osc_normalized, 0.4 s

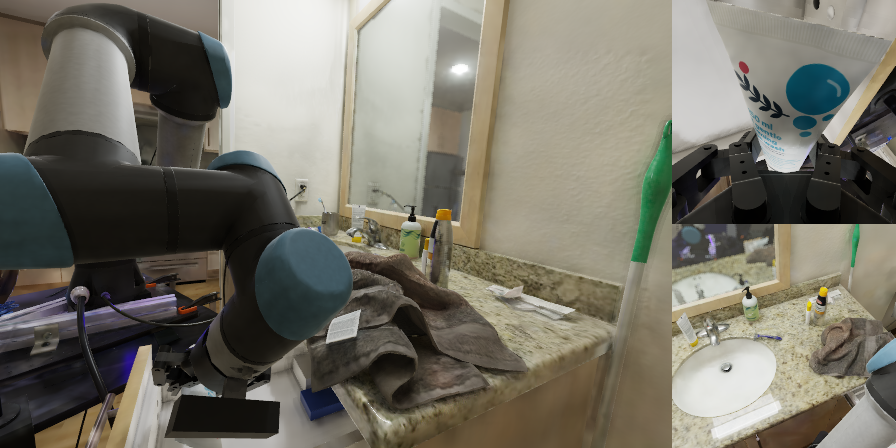R 492 -28 -39, -70 4 -71, -43 -82 38, 41. Camera 831 -197 234, -59 80 -13, 80 60 5

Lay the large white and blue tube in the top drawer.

[-0.004, 0.000, -0.118, 0.000, 0.000, 0.000, 0.96]
